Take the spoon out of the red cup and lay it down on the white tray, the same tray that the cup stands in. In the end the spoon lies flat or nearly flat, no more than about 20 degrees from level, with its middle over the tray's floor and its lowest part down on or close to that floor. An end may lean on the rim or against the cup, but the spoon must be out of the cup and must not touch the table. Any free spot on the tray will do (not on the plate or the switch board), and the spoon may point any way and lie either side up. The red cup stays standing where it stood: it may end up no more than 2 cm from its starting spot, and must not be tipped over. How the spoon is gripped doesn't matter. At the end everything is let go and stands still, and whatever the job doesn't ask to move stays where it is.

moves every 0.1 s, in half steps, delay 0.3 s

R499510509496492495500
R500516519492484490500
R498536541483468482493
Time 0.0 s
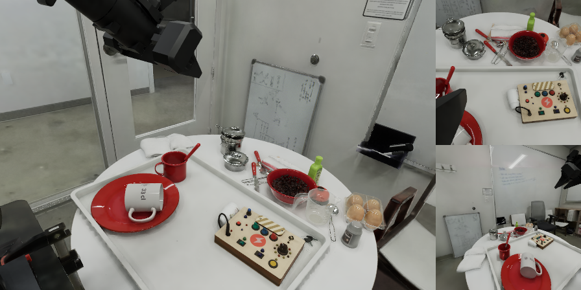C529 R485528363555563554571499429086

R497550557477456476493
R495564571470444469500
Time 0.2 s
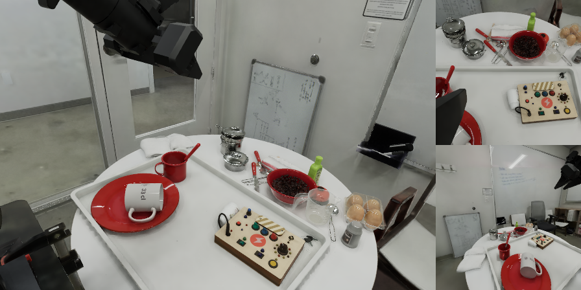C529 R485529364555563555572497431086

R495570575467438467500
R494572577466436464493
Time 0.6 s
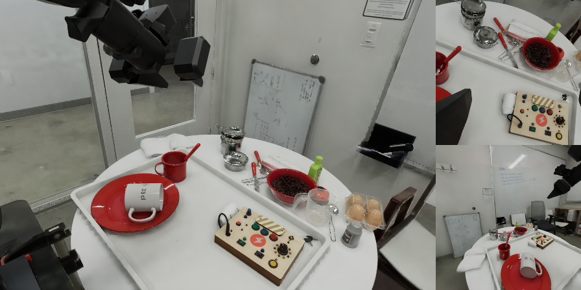C529 R485540376547564561588474460078

R496572578468436465500
R497572576466436464493
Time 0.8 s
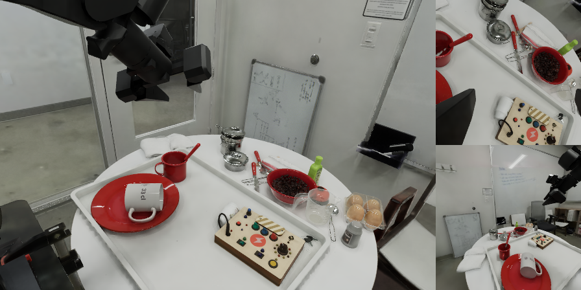C529 R484548383540567563590460485071

R497572576466436464500
R497574576468438465494
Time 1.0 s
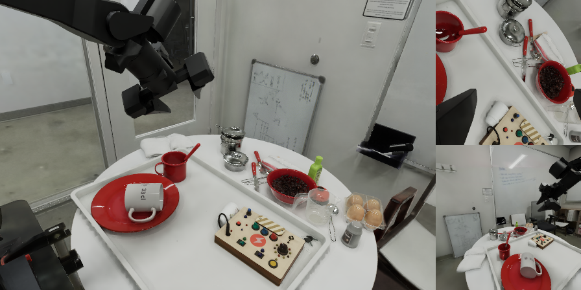C529 R483556391534570563586450510067

R498574574468438465500
R499574573468436465495
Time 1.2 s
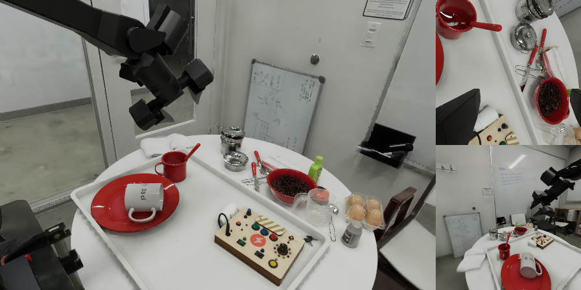C529 R483565401527575561570442541062

R499576573466436464500
R502578572466438464495
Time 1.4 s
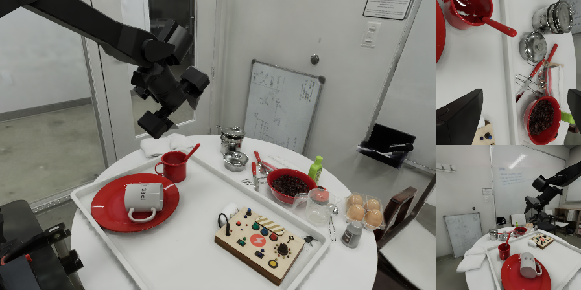C529 R482573408522579558552440561058

R503578570468436465500
R502572560470442469495
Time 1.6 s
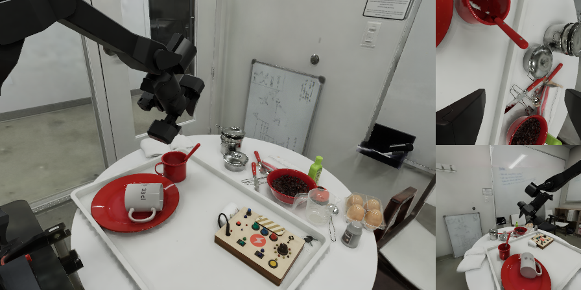C529 R482581415519583553529444577056

R506564551473450471500
R508546536482466479494
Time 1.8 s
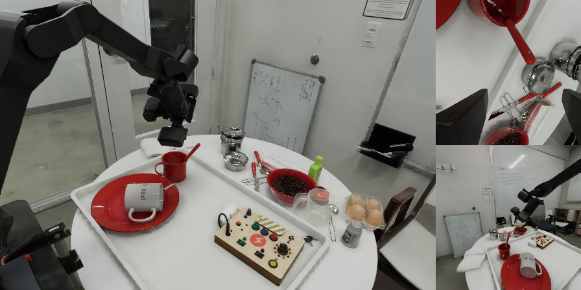C529 R482587421518586549510449586052

R504532524487476487500
R504514509494488494500
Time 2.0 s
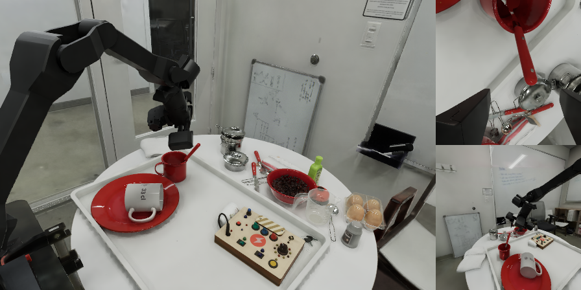C529 R482597428518589542484461590048

R503502502
hold
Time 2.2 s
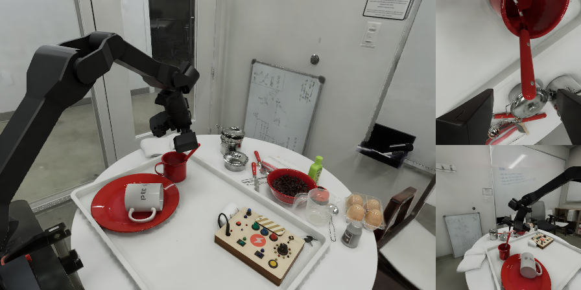C529 R483600430518590540474466590042

hold
hold
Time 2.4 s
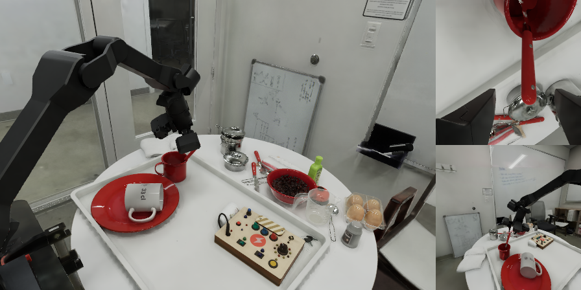C529 R483601430519590539471467590043

hold
hold
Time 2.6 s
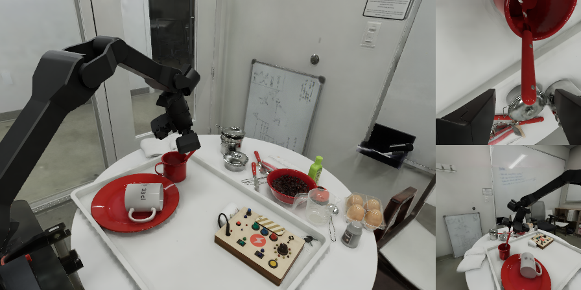C529 R483601430519590539471467590043

hold
hold
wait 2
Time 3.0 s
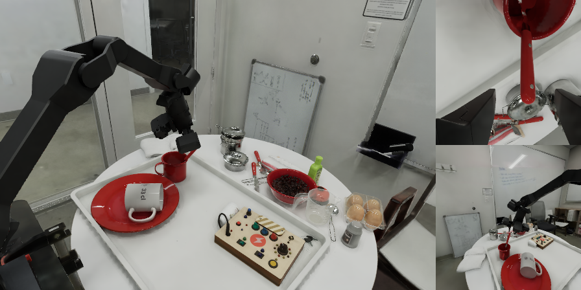C529 R483601430519590539471467590043

R501510510500500504500
R505520518498500506500
R506538525499500509495
R508552529498500511495
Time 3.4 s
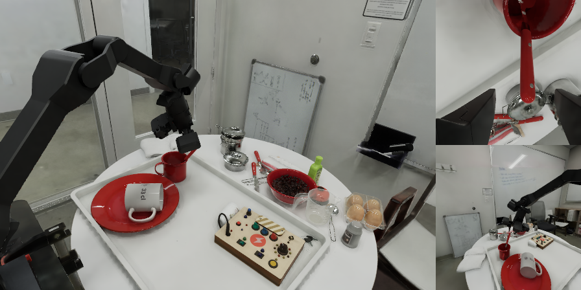C529 R483601431518590539471467590043

R508548524500500507494
R506538516
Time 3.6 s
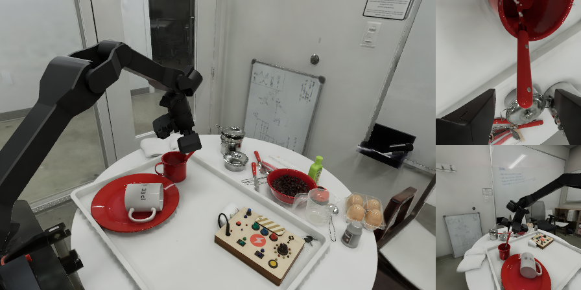C529 R484604434516591539472466590041

R506528513
R502522511
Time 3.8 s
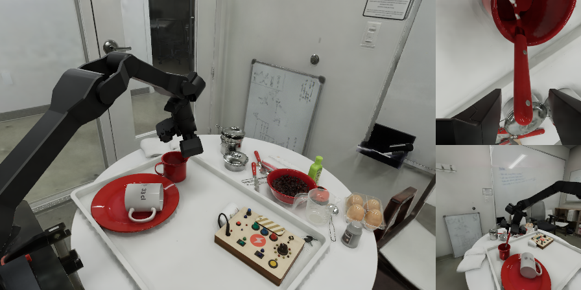C529 R484610436512592538474466590037

R501512506498500499466
R500504500498500499466
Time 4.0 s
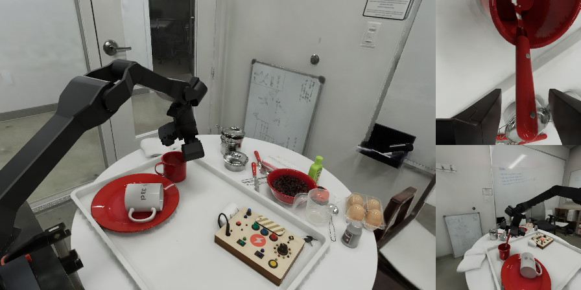C529 R485612437513591539474465590034

R501502498499500502481
R499502497499500502489
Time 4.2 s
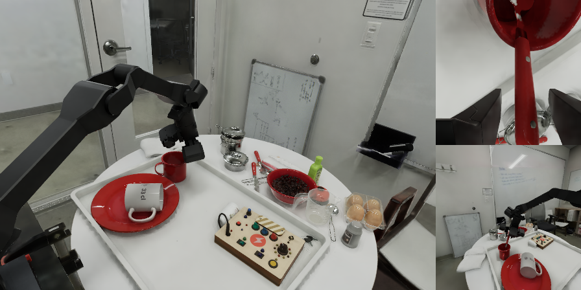C529 R485614438513591539474465590019

R498502499500500500490
R501502498500500500490
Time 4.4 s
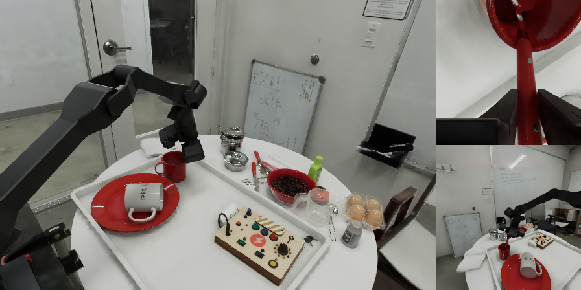C529 R485614438513591539474466590012

hold
hold
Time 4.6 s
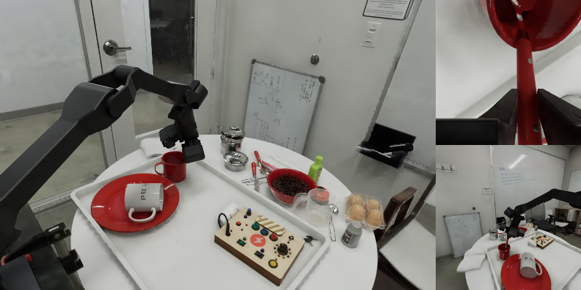C529 R485614438512591539474466590012

hold
hold
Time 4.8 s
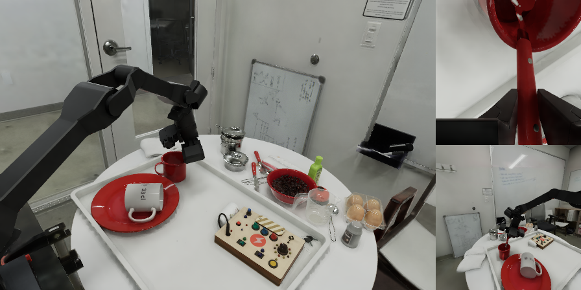C529 R485614438513591539474466590012

hold
hold
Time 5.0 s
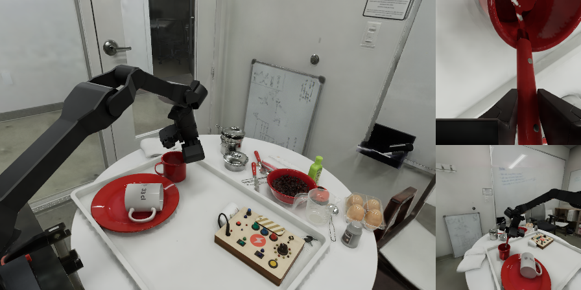C529 R485614438512591538474466590012

R502486497
R506474494
R512448484501504503490
R521428478504510505490
R524418466508518510490
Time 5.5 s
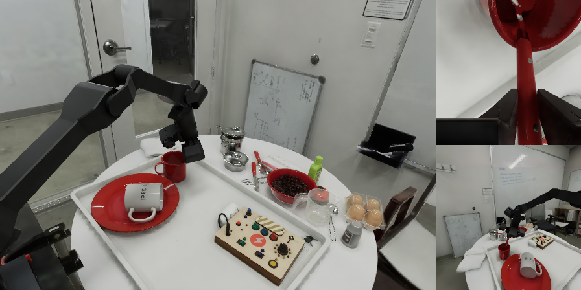C529 R485612437512592538474466590012

R526420455510524514490
R520442461510522514490
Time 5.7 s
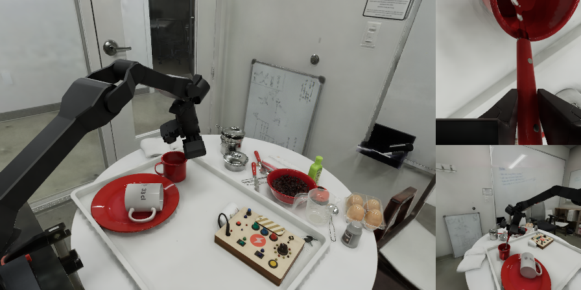C529 R487605435512591539477465591012

R515462469507516512490
R505482484503508507490
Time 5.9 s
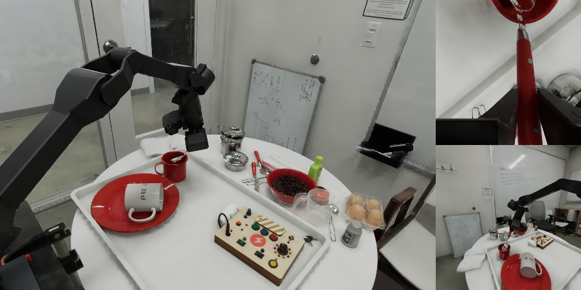C529 R489599432512591540484462591012

R500492496
hold
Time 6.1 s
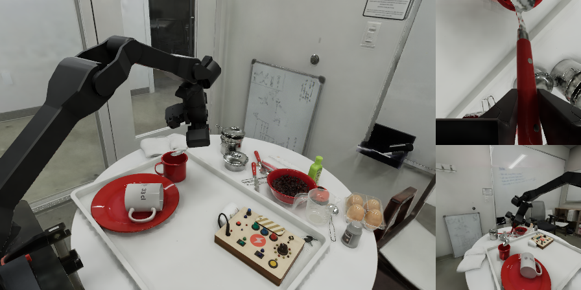C529 R492593428510590543494458590012

hold
hold
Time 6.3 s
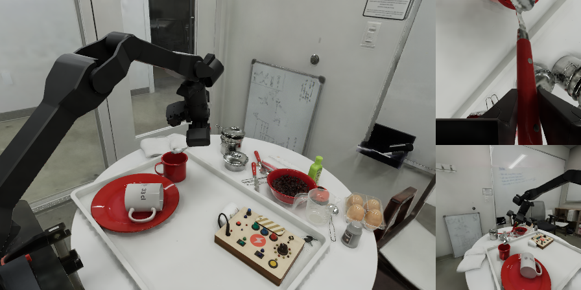C529 R492592427510590543495457590012

hold
hold
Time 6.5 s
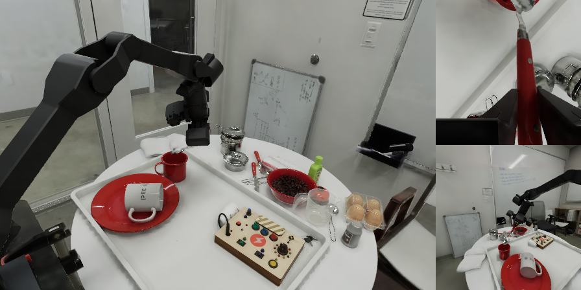C529 R492592427510590543495457590012

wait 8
R497504486504508505490
R497506472508518510490
R493516451515534521490
R491522435519546529490
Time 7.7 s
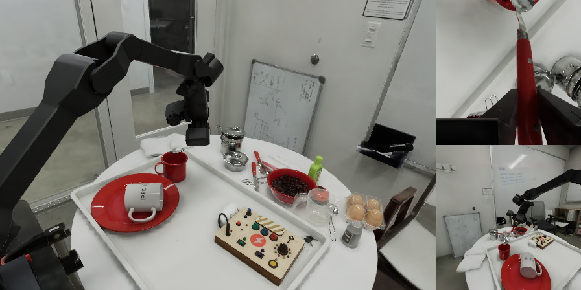C529 R492592427510590543496457590012

R490532427524556537490
R490536427525560539490
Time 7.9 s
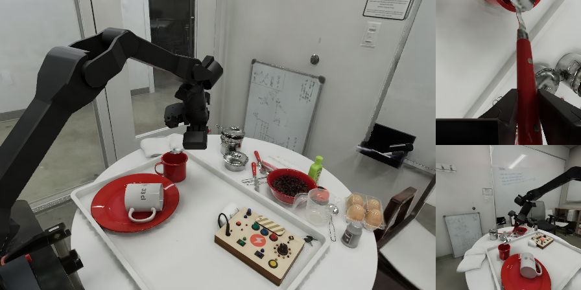C529 R491593422509588546509453588012

R490540430525562539490
R491542433525560539490
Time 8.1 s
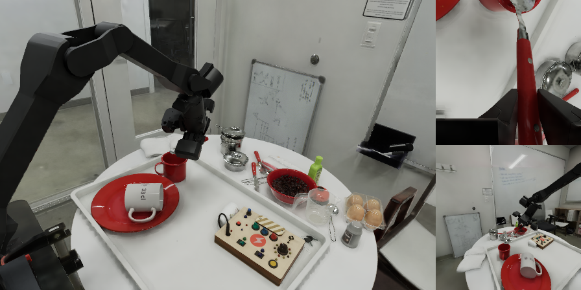C529 R491596415509585551532449580012

R490544434526560538490
R490548434526560538490
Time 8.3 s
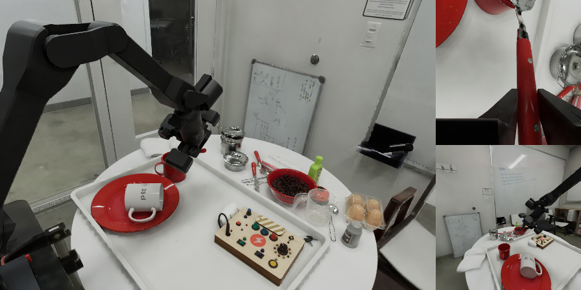C529 R490600407509582557556448565012

R493558434525562539490
R491566433525560539490
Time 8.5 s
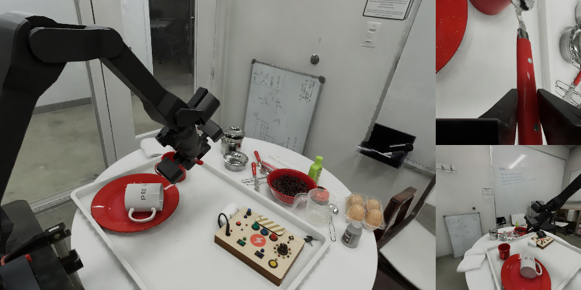C529 R489604401512578562574452547012

R490584427524558537490
R489598424523554534490
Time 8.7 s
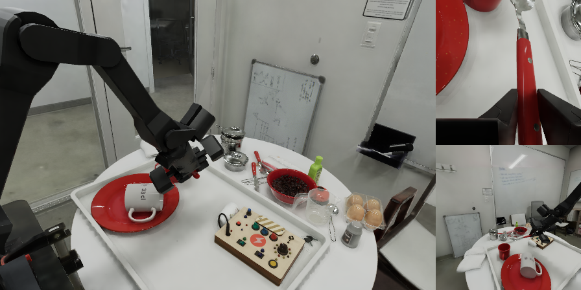C529 R488609394516574565588459525012

R490598437514534523490
R492592452507518512490
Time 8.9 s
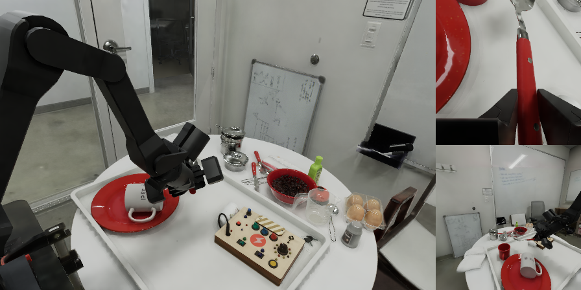C529 R487617387521571568595470502012

R496568473502504504490
R496546488
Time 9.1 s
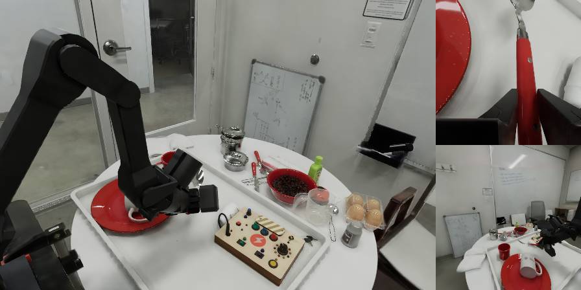C529 R487627380525569568597480485012

R499528497
R498522499
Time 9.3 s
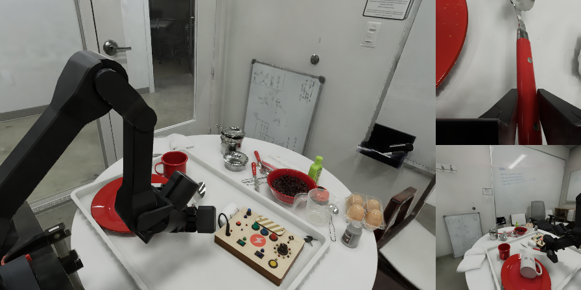C529 R486633378525569568597480484012

R498512499
R498504499
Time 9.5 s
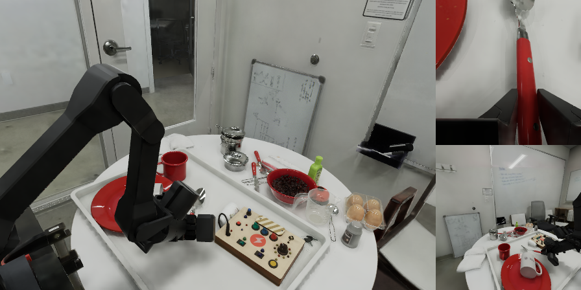C529 R486637377525568569597481484011

hold
hold
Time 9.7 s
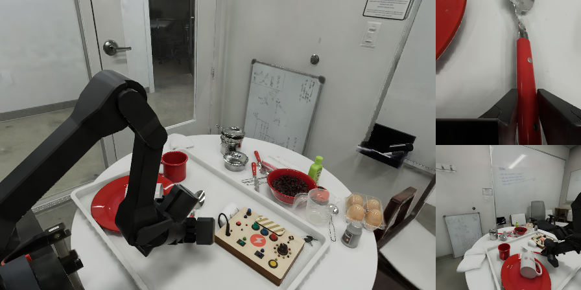C529 R486639376525568569597481484011

hold
hold
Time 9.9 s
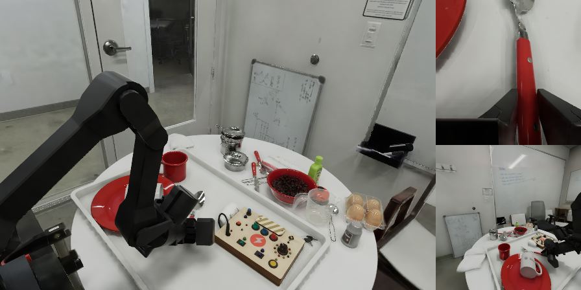C529 R486639376525568569597481484011

hold
R500500500500500500526
R500500500500502500526
R500500500500500500523
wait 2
